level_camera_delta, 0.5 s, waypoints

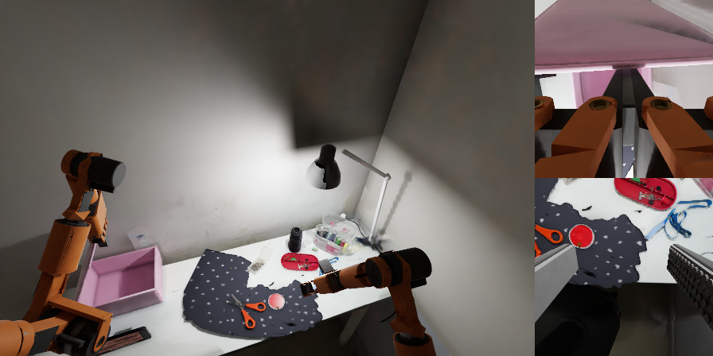R 151 699 363, -14 90 40, 94 0 33, 72. L -464 618 442, -26 96 11, -25 -17 95, 0. Base. Camera 890, 1 64 77, 100 -1 0

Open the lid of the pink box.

L405473470500498476500
